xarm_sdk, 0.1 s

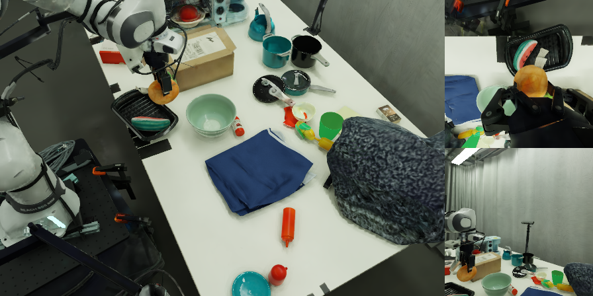R 421 210 137, -3 -6 -100, -3 100 -6, 73. Camera 255 -604 929, 25 53 -81, 91 -42 0
arm.set_servo_cartesian([421.4, 210.2, 136.8, -176.8, -2.0, -178.2])
arm.set_gripper_position(706)

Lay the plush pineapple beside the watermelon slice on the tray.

arm.set_servo_cartesian([395.8, 231.6, 126.9, -178.3, -0.7, -175.2])
arm.set_gripper_position(330)
